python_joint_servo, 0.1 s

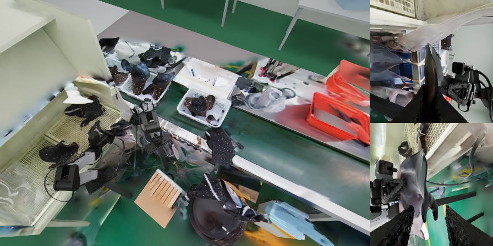R joints -20 72 38 -63 -60 -18, 197 -145 185, 25 83 -50, 2 -52 -85, 44. L joints -39 64 16 24 19 -78, 217 -22 187, 46 -81 -37, 13 -35 93, 11. Camera -562 -57 1315, 40 -31 -86, -61 -80 0
right.servo_j([-0.352, 1.252, 0.656, -1.094, -1.044, -0.311])
right.gripper.move(0.044)
left.servo_j([-0.677, 1.113, 0.287, 0.423, 0.335, -1.363])
left.gripper.move(0.011)

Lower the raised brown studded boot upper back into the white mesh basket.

right.servo_j([-0.408, 1.276, 0.694, -1.193, -1.031, -0.425])
left.servo_j([-0.679, 1.113, 0.276, 0.415, 0.362, -1.361])
left.gripper.move(0.000)
